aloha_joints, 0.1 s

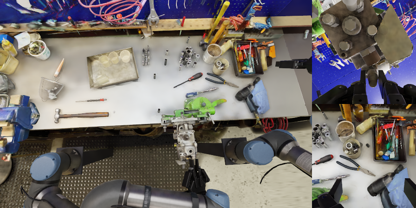R joints -72 -53 -112 -76 82 14, 371 -574 424, 51 2 -86, 3 -100 -1, 88. L joints -191 -144 -38 -184 167 22, -11 -161 313, 100 2 2, -3 88 47, 20. Camera 74 10 985, 25 -4 -97, -6 -100 2
[-3.342, -2.508, -0.656, -3.209, 2.923, 0.389, 0.23, -1.248, -0.920, -1.952, -1.328, 1.435, 0.251, 1.00]

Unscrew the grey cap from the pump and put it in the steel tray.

[-3.342, -2.508, -0.654, -3.212, 2.923, 0.389, 0.00, -1.248, -0.920, -1.952, -1.328, 1.435, 0.251, 1.00]
